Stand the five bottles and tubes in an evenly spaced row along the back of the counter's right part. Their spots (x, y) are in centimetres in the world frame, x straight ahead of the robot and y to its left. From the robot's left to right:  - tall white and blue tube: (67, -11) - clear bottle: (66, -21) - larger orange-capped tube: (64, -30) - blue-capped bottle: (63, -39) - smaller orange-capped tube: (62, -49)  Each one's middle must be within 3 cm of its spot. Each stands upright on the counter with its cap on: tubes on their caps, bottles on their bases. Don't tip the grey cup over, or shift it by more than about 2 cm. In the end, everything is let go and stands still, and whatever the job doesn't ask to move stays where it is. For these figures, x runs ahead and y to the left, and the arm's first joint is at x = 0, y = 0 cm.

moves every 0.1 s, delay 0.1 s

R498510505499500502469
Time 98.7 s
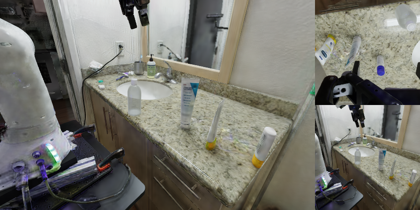C526 R489499376526596507451507587088e370448307

R495519510499499503469
R491536519497499508472
R488549528497498512482
R485563538495498518490
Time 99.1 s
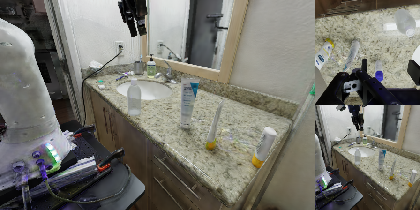C526 R487505377522598505449507586063e372446308

R484572543494498522500
R486570543493499521500
R489564540494500518500
R493550533495501513500
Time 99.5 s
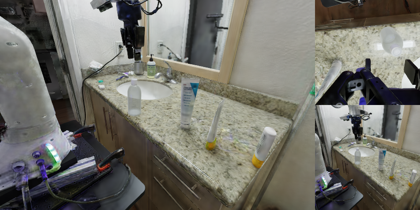C526 R481525387503600499445502584057e384438314

R495536527497501509500
R499518519499501505500
R501505514500501503500
R502497511
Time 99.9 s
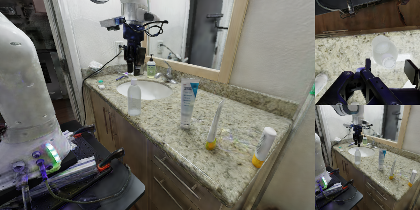C526 R479538392493600494444501583057e395432323

R502495510
R501495509
R500496509
R500497507
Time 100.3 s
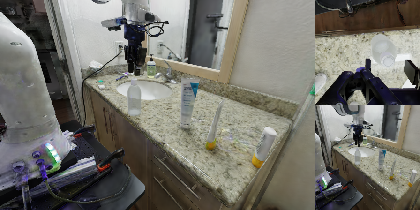C526 R479537393493600495445501583057e396431323

R500498505
R500499502
hold
hold
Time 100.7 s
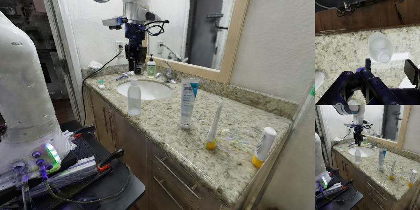C526 R480537395493600496445500584057e397431324

hold
hold
hold
hold
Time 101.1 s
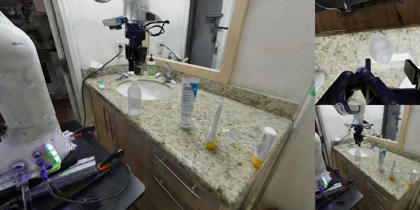C526 R480537395492600495445500584057e398431324

hold
R499510500
R499520500
R499529500
R500536500
R500532501501500499495
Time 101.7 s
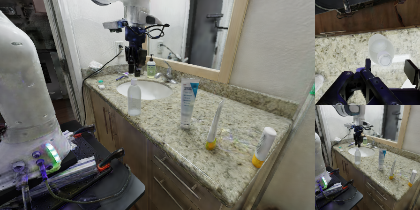C526 R479540395492599494445500584057e399431326

R500526501501500499495
R500517501501500499460
R501510501502500498460
R501507501502500498460
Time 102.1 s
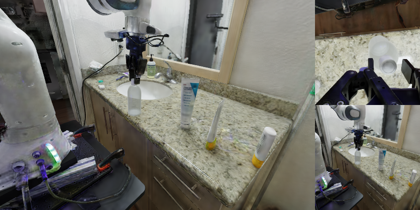C526 R479546395491599493445500584045e402430328

R500506500502500498460
R500500500502500498469
R500494500502500498474
R502487502502500498474
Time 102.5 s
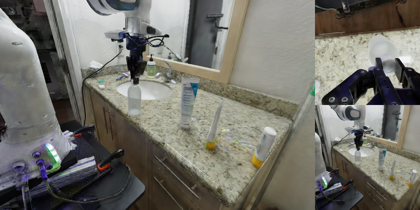C526 R479546395491599494445500584026e402430328

R505481504502500498474
R505481504
R503484502
R501488500
R499491499
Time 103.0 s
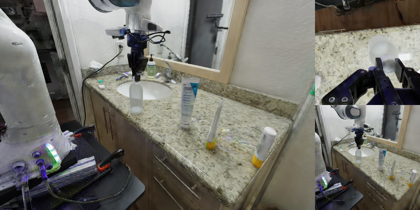C526 R481544396492600495445500584026e401430328

R499492499
R499492499
R499492499
R499494500
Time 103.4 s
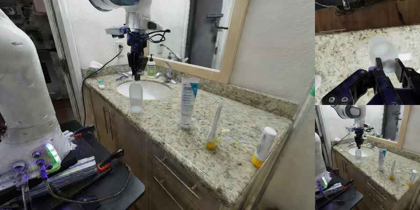C526 R481543396492600495445500584026e401430327

R499497500
hold
hold
R500502500
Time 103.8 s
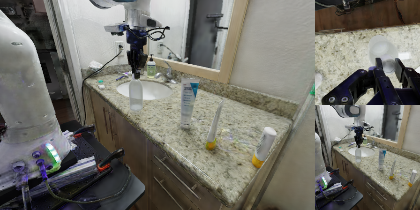C526 R481541396493600496445500584026e400430327

R500502500
R500502500
R500502500
R500502500
R500502500
R500502500
R500502500
R509497506
R517492513
R535489526
R550487538
R565491549
R576497557
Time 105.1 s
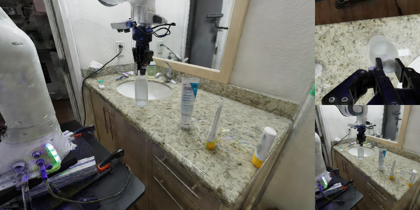C526 R488538402494600497446500584026e406429332

R583501560498499502490
R587504561498499503490
R591504558498499503490
R593503555498498503490
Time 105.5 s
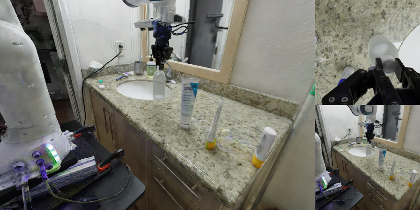C526 R508536418494600497447500585026e423429348

R596502545499497502490
R598501537499497502490
R595500520
R591499506
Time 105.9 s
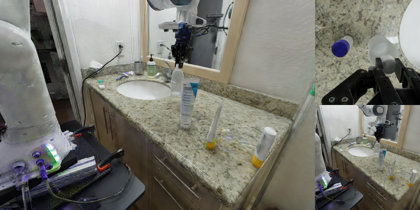C526 R531537431493600496447500585026e442438364

R585502493
R579505485
R565512485
R552518487
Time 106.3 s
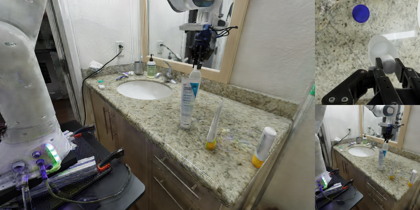C526 R553538430492600495447500585026e456448372

R535520493
R523519497
R515513499
R513509499
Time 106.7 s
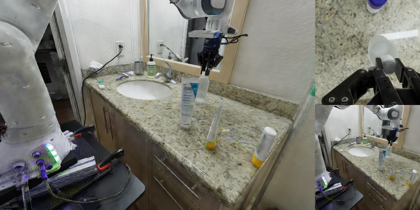C526 R561545428491599495447500585026e463455374

R512503498501498498490
R512501497501498498490
R511501497501498498490
R511501497501498498490
R511501497501498498490
R511501497501498498490
R511501497501498498536
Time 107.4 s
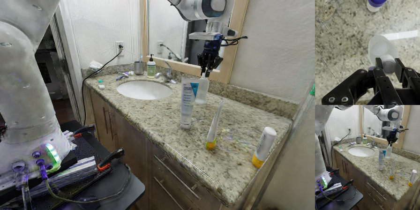C526 R561547428491599495447500585026e464456374

R509501497501499499536
R506501498500499499536
R503502499500500500528
R500502500500500500519
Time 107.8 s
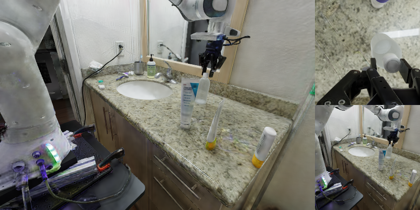C526 R564546427493600495446500584046e465456374

R499502501500500500511
hold
hold
hold
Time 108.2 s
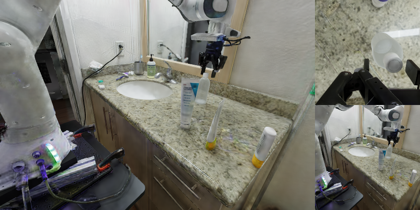C526 R564547427493600495446500584061e465457374

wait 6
R498491500500500500505
R498483500500500500505
R494479496501501499500
R488477492501502499500
R475483483503505496500
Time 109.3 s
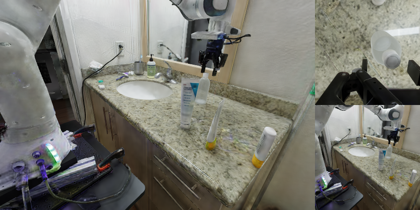C526 R565545428494600496446500584066e464456374

R464491475505509493500
R451501466507514487500
R452503468505513490500
R441508463506515487500
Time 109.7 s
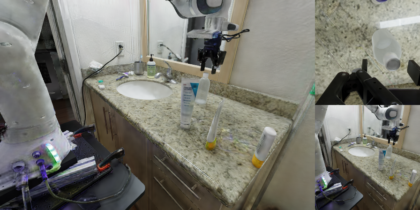C526 R562543425503600502451500587066e456447369

R439509462506515486500
R438512460506515484500
R442510463504512488500
R449507469503509491500
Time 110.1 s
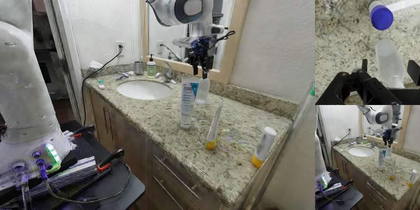C526 R551546417518598508463500593066e443437361

R463501478501505495500
R475498486500503497500
R484496491
R489497494
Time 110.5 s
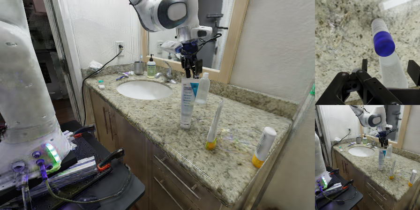C526 R543548412523597509468499595066e436432355

R492498495
R492499495
R493498496
R494498497
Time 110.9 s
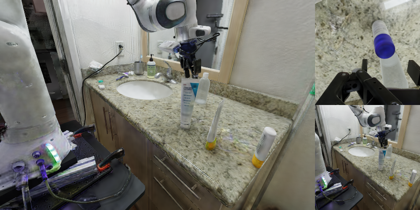C526 R541548411524597508469500595066e434432354

R497498498
hold
hold
hold
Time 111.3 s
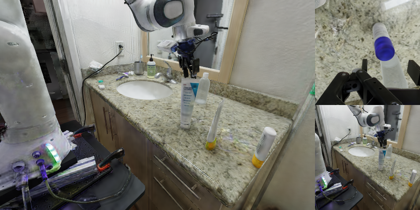C526 R540547410524597508469500595066e433431353

R501501501
R501501501
R501501501
R501501501
R501501501
R502501501
R502501501
R502514501
R503527502
R503539502
R502548502
R502541502500500500494
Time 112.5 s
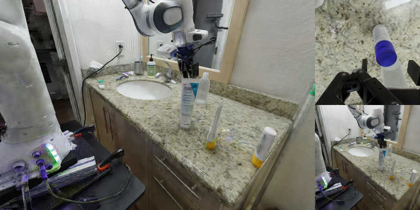C526 R540553410525597508469500595066e435432355

R502532502501501501494
R502518502501501501460
R502508502501501501460
R502502503502501500460
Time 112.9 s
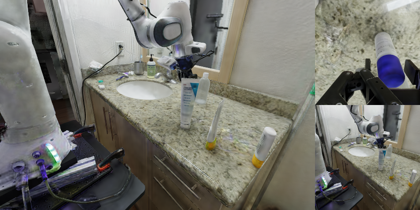C526 R540562410525597507468502595053e440435359

R502500503502501500460
R501495502502501501461
R501490502502501501464
R504483501501501501464
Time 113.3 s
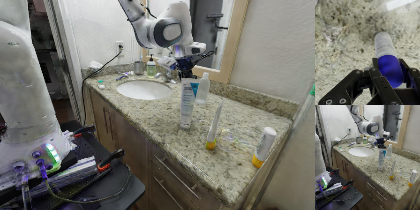C526 R540562410525597507469501595036e440435359

R507476499501501501464
R506478499
R504482497
R501488497
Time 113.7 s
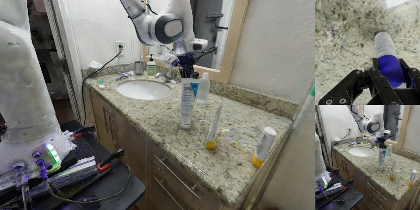C526 R542559411526596508469501595036e439434358

R500493497
R499494497
R500494497
R500494498
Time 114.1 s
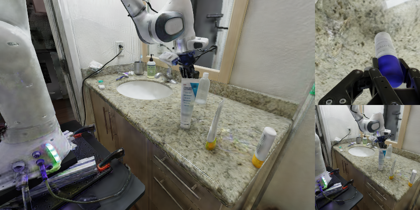C526 R542558411525596507470501595036e439434357

R500495499
R499497500
hold
hold
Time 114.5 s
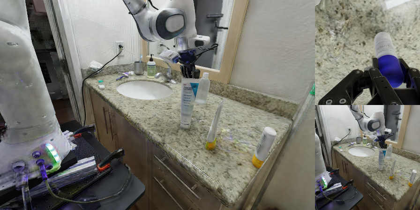C526 R542556410524597508471500596036e438434357

hold
hold
hold
hold
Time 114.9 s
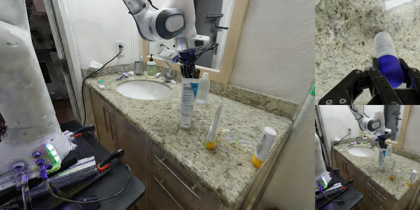C526 R542556410524597508470500595036e438434357

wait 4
R509497497
R518492493
R535490487
R550489483
R567493479
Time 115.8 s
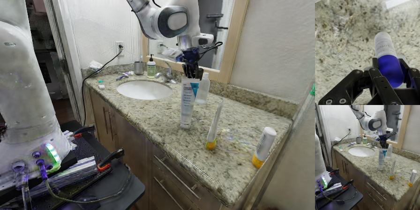C526 R546554407524597508470499595036e440434356

R578499477
R586505476
R590509476
R586513479
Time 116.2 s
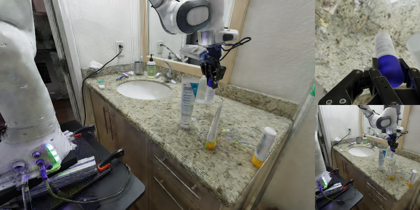C526 R565550399524597509470499595036e448438358

R580516483
R566521489
R554525494
R538527499
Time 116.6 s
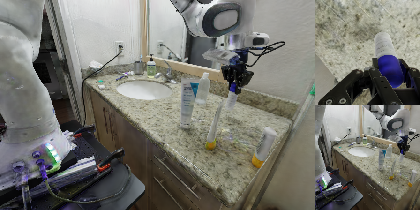C526 R585554391524597508470499595036e461447360

R526528503
R517523504
R513517505
R512510504
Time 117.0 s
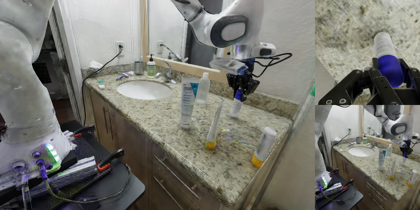C526 R590561391523597508470499595036e468453361

R511505503
R511503502
R510502501
R510503501
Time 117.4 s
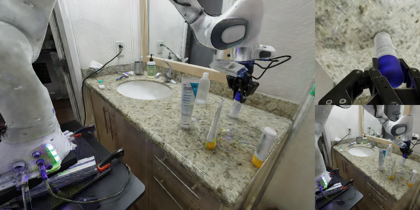C526 R590562391522597508470499595036e469454362

R510503501
R509503502500500498534
R507504501500500498534
R504503501500500499534
R502501500500500500527
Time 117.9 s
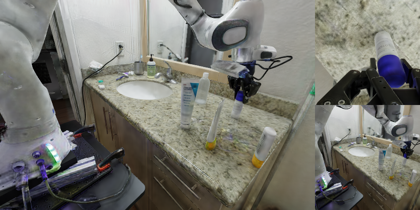C526 R592563392524597508469500595047e469455362

R500500500500500500519
R499500500500500500510
hold
R498500500
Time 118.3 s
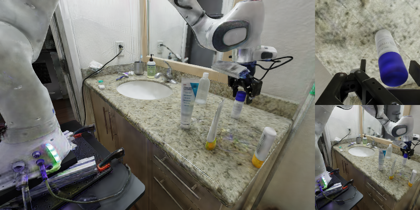C526 R593563392525597508469500595071e470456362

R498500500
R498500500
R498500500
R498500500
R498500499
R498500499
R498500499
R496490498
R493480498
R490469495
R486460492
R481460479500496501500
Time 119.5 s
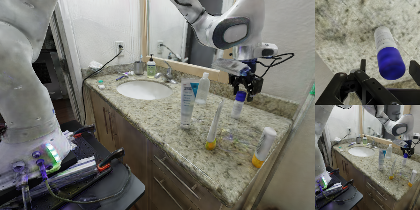C526 R594559392526596509469500595071e469454361

R477465467499492500500
R474475447500484499500
R471484434501477499500
R470490427502471497485
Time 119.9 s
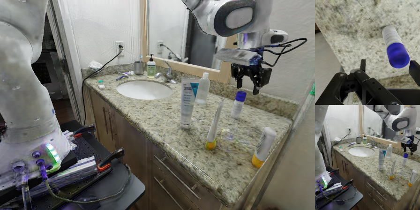C526 R591550383526596511460500592071e464448356

R471493424503466496485
R472495427504464495488
R472495431504462495500
R473495432505462496500
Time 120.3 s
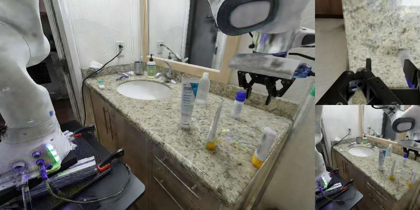C526 R586549359525594523432500574055e461444344

R474494433506463496500
R478494440505468497500
R484493446505473497500
R491493461504481498500
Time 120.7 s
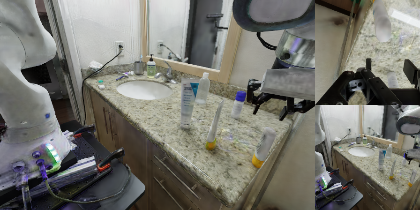C526 R579549336518592535411500546055e459443334

R496495473503486499500
R501499487502492500500
R503501497502495501500
R504501502501497501500
